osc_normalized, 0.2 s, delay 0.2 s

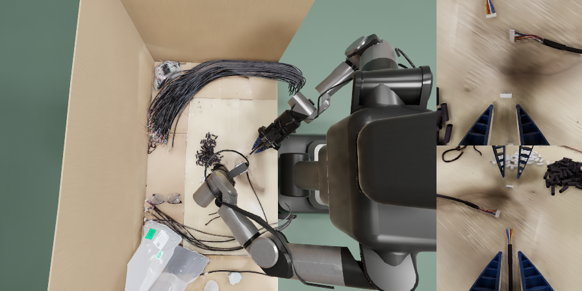R 222 -103 31, 59 57 -58, 70 -72 0, 17. L 347 10 27, -28 -19 -94, -54 84 -1, 24. Camera 405 -11 1096, -1 -10 -100, -100 -2 1

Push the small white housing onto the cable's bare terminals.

[0.000, 0.000, 0.000, 0.000, 0.000, 0.000, 0.67, -0.005, -0.004, -0.024, 0.000, 0.005, -0.023, 0.53]
